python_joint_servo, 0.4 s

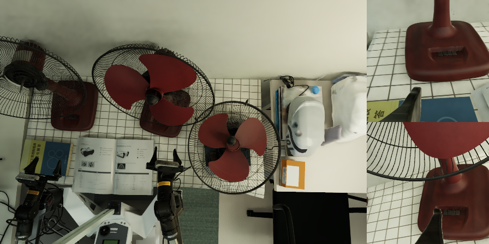R joints 15 34 -38 -14 36 36, 230 -274 291, 89 6 -46, -9 -95 -30, 70. L joints -4 -1 2 -4 22 6, 174 279 148, 94 -10 -32, -12 -99 -4, 100. Camera 210 -347 1213, 15 0 -99, 2 -100 0
right.servo_j([0.264, 0.600, -0.656, -0.247, 0.632, 0.623])
right.gripper.move(0.070)
left.servo_j([-0.063, -0.025, 0.028, -0.076, 0.384, 0.113])
left.gripper.move(0.100)

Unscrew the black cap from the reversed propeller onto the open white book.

right.servo_j([0.560, 1.014, -1.226, -0.686, 0.931, 1.412])
